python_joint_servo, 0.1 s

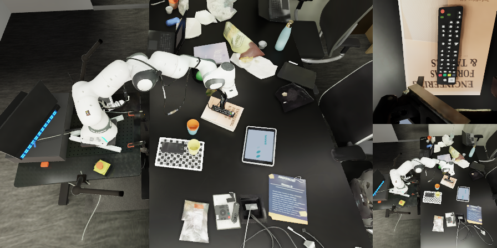R joints 21 55 -14 -71 9 130 36, 767 139 163, 11 -5 -99, 47 88 1, 88. Camera 461 -681 1495, 3 46 -89, 100 -7 0
arm.servo_j([0.360, 0.963, -0.239, -1.234, 0.155, 2.274, 0.625])
arm.gripper.move(0.088)

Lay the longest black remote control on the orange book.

finish()
